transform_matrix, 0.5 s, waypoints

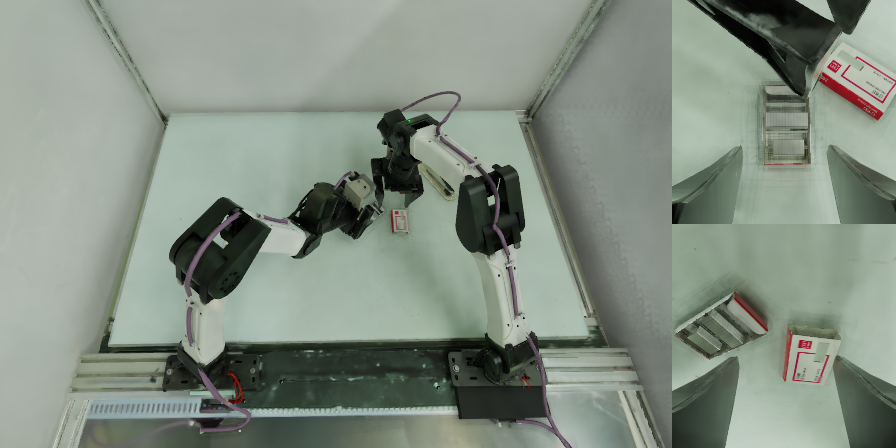R 410 -114 48, 8 7 -99, 7 -100 -7, 67. L 380 -32 46, 56 -72 -41, -79 -62 -1, 59. Camera -104 35 867, 48 0 -88, -1 -100 -1
right matrix: 0.994 0.066 0.084 0.410 0.060 -0.996 0.071 -0.114 0.089 -0.065 -0.994 0.048; gripper: 0.067
left matrix: 0.247 -0.787 0.565 0.380 -0.326 -0.616 -0.717 -0.032 0.912 -0.007 -0.409 0.046; gripper: 0.059

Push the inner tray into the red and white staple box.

right matrix: 1.000 -0.020 0.001 0.400 -0.020 -1.000 0.003 -0.129 0.001 -0.003 -1.000 0.045; gripper: 0.068
left matrix: 0.252 -0.780 0.572 0.380 -0.326 -0.625 -0.709 -0.031 0.911 -0.007 -0.412 0.044; gripper: 0.060
